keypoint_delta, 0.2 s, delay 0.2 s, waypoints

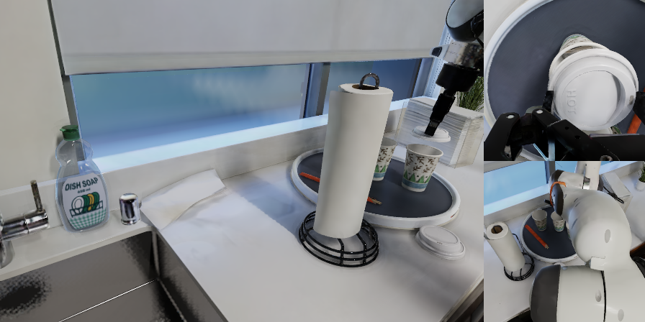R 502 228 759, -12 99 7, -59 -1 -81, 77. Camera 416, 2 41 91, 100 -5 0

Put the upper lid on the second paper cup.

R499534503492500492506501511
